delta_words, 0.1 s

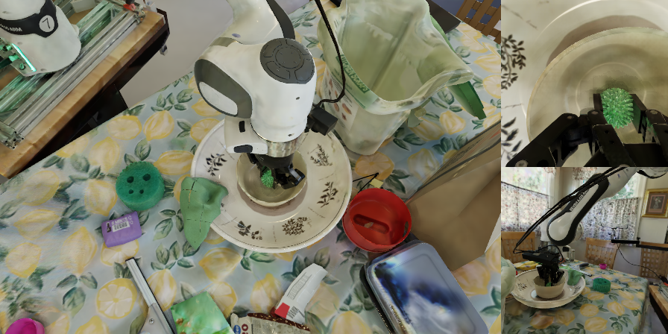R 44 662 305, -1 100 -1, 75 0 -67, 32. Camera 702, 0 89 45, 100 0 0

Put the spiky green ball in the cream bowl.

R right 0 tipaway 0 close 27
